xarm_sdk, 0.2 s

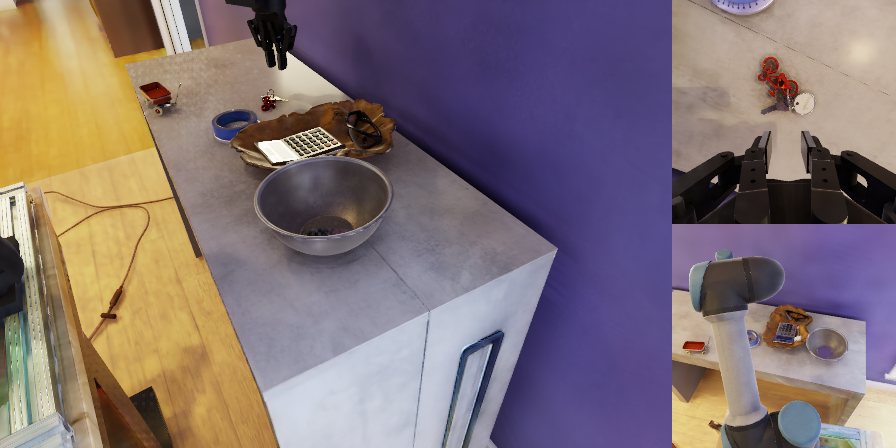R 617 413 90, -1 -1 -100, -35 94 0, 28. Camera 223 -538 440, 37 67 -64, 85 -52 -6
arm.set_servo_cartesian([617.5, 412.9, 89.6, -179.8, -0.6, -159.5])
arm.set_gripper_position(275)

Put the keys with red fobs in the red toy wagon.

arm.set_servo_cartesian([620.1, 414.9, 88.3, -179.6, -0.1, -159.6])
arm.set_gripper_position(277)
